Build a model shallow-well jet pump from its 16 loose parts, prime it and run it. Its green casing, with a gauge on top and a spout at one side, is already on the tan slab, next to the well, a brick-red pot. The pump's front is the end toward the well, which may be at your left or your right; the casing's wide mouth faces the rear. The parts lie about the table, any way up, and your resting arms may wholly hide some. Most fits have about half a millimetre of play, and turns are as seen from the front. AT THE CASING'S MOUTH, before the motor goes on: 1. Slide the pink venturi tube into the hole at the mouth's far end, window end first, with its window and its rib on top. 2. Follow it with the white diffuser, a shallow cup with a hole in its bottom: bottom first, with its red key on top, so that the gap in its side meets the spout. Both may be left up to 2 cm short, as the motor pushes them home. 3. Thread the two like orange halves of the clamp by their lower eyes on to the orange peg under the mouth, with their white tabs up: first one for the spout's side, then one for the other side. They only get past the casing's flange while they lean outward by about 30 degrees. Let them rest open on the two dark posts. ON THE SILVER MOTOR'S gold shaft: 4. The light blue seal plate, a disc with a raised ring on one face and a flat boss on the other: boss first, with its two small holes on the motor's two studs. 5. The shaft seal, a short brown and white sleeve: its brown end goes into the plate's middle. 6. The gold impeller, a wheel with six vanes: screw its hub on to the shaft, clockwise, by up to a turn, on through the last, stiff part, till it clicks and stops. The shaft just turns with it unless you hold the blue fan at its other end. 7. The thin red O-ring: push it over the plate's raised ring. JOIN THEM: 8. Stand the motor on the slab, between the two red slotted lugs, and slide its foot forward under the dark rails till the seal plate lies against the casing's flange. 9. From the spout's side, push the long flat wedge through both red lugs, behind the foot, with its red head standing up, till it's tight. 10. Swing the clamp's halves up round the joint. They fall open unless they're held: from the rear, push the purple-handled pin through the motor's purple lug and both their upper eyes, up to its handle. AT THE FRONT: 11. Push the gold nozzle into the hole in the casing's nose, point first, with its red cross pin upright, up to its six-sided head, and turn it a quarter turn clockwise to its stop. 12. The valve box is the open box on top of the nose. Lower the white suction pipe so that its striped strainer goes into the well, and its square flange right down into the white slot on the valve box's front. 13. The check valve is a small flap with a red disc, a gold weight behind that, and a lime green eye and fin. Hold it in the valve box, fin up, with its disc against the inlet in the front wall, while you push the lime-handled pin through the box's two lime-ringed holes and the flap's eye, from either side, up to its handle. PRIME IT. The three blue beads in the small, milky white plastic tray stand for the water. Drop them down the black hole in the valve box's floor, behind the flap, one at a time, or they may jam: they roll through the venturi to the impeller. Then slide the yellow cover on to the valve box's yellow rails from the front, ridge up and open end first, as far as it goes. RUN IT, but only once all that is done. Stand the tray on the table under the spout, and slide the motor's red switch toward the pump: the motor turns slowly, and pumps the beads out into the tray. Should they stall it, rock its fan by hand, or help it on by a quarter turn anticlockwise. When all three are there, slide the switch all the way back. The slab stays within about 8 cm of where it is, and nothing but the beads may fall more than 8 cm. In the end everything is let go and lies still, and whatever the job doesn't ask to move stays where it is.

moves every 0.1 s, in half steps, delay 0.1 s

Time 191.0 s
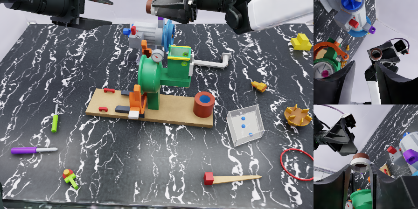C548 R501565392405500530517582554035 L470569387556555562517419556038

R565554521490498499490 L500536546482478521500
R574566524488498501490 L504534554480476523500
R560568523486500501490 L502526546485480517500
R560588527482498499490 L499532542482478519494
R556602526480494498490 L497536542480476521494
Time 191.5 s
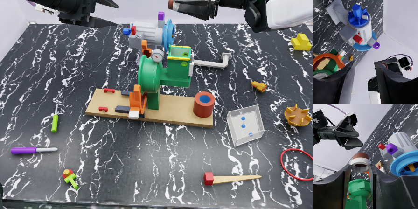C548 R513566395405498531516581556035 L471574392546565561520426564037

R562610529480492498490 L500538550478474522495
R551622536482490499490 L504544552476472524500
R535616537484488499490 L500548548476472524500
R516602529490486501490 L497548542476472524500
R505586518490486501490 L493542532480476521500
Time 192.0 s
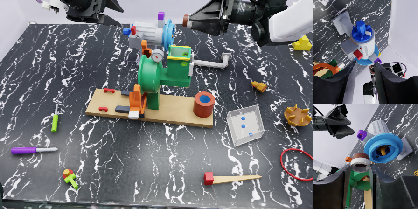C548 R521582400403501526514585550035 L472580400532576556521437574033

R493568511492488501490 L494542530482478519500
R485552511492492499490 L494540526485480517500
R481542511494494500490 L496538528487482517500
R481542511492496499490 L498536524489484515500
R479548510490496499490 L498532522491484515500
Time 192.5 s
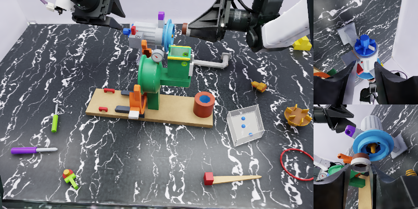C548 R520586402402500522512585552035 L472585404522583551520445581033

R477554508488496499490 L498528520491486513500
R477556506488496499490 L500526520493486513500
R479554506488496499490 L500526520493486511500
R481552509488496499490 L499526518493486511500
R485548507488498499490 L499522514493488509500
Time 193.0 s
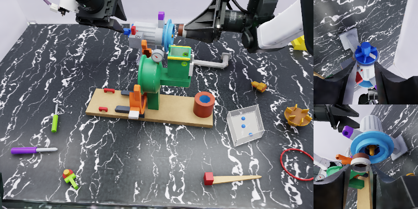C548 R518587402402500520511585552035 L472588406517585549519448583033

R487546507488498499490 L497516512495490508500
R492544505488498499490 L499512510497492508500
R492544505488498499490 L499510510499492508500
R492544505488498499490 L499510512500492506500
R492544505488498499490 L499510510500492506500
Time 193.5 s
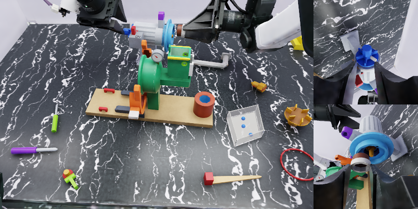C548 R517588402402500519510585552035 L472589406515587548518450585033

R494542504488498499490 L501510508500494506500
R496532500490500499490 L500508504500496504500
R498512500494500500490 L498504502
hold
R500494500
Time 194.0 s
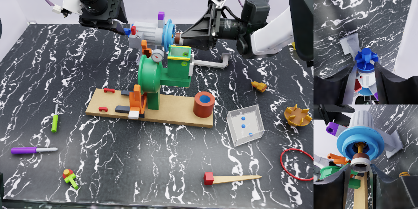C548 R516594402402501519510587548035 L472591407511587548517451585033

R500492500
R500492500
R500492500
R500492500
R500492500
R500494500
R500494500
R500494500
R500494500 L501510508
R500494500 L501518514
R500494500 L501524518500500500500
R500494500 L503524516
R500494500 L503520518
R500494500 L500512520
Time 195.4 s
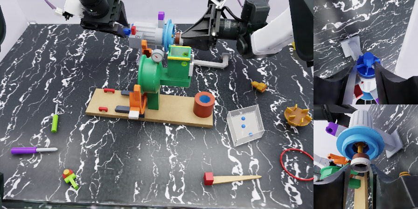C548 R516594402402501519510587547035 L472594408510588546518452586033

R500494500 L502510522
R500494500 L500512524
R500494500 L500512526504498498500
R500494500 L500510524
R500496500 L500502520
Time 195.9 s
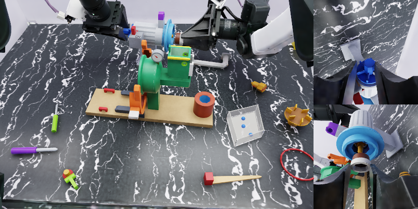C548 R516594402402501519510587547035 L473598410510588546517453586033

R500496500 L501498518
R500496500 L499494516
R500496500 L499494516
R500496500 L499494516
R500496500 L499496514
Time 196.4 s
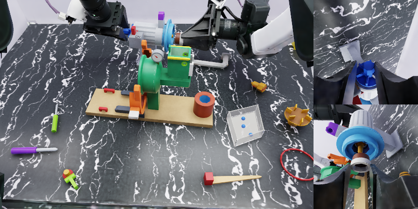C548 R516594402402501519510587547035 L473597411510588547517452586033

L499498508
hold
hold
L500500500500500500468
L500500498500500500468
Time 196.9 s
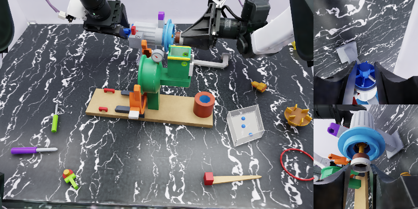C548 R516594402402501519510587548035 L472597412511587548516451585021

L500500498500500500479
L500500498500500500482
L500500498500500500482
L500500498500500500482
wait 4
R494500502500502500490
R490500503498504500490
R484498505
R481500507
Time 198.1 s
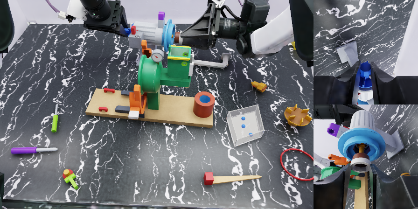C548 R515594402402501519510587548035 L472597412511587548516451585019

R485500507
R487500509
R487498511
R491498511
R493500509
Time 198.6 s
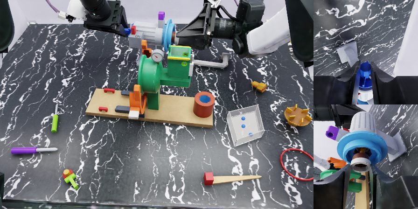C548 R512593402402501519510587547035 L472597412511587548516450585019

R497504508
R499504508
R500504506
R500506504
R500506502
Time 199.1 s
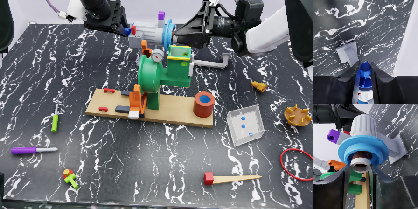C548 R512593403402501520511588547035 L473597412511587549516450585019

R500506500
R500506500
R500506500
R500506500
R500506500
R500506500
R500506500
R502506500
R502506502498502500490
R502508500
R502508500
R502508500
R502506500
R502508500
R502506500
R502506498
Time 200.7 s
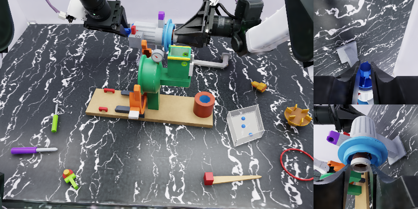C548 R512593404402501521512587547035 L472597412511587548516450585019

R502506498
R502506498
R502506498
R502506498
R502506498
R502506498
R502508498
R502508498500500500490
R502506500
R500504500
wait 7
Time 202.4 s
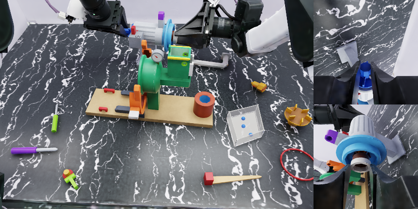C548 R512593404402502521512588547035 L472597412511587548516451585019

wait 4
R496498500
R492498501
R490498501
R490498503
R486498505
R484498505
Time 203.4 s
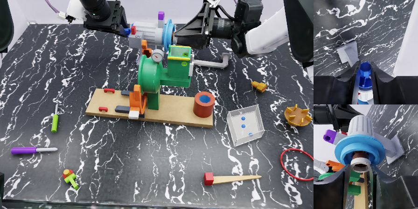C548 R512594404402502522512588547035 L472597412510587548516451586019

R484496505
R486492503
R488488505
R488488505
R488488505
R488486505
R488488503
